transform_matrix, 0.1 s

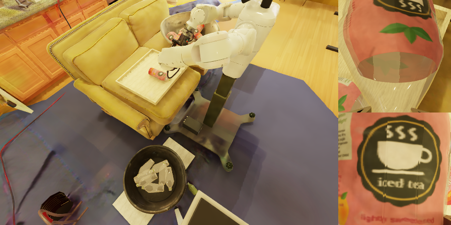R 412 80 375, 28 46 -84, 77 42 48, 65. L 364 205 372, 23 -61 -76, -93 -36 0, 27. Camera -50 938 1127, 28 -44 -85, -86 -50 -2
right matrix: -0.579 0.767 0.277 0.412 0.780 0.423 0.460 0.080 0.235 0.483 -0.844 0.375; gripper: 0.065
left matrix: 0.271 -0.934 0.234 0.364 -0.710 -0.358 -0.607 0.205 0.650 -0.002 -0.760 0.372; gripper: 0.027

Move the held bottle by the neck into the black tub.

right matrix: -0.556 0.777 0.295 0.423 0.802 0.409 0.435 0.057 0.217 0.478 -0.851 0.371; gripper: 0.054
left matrix: 0.295 -0.926 0.234 0.356 -0.724 -0.377 -0.577 0.249 0.623 0.001 -0.782 0.363; gripper: 0.017
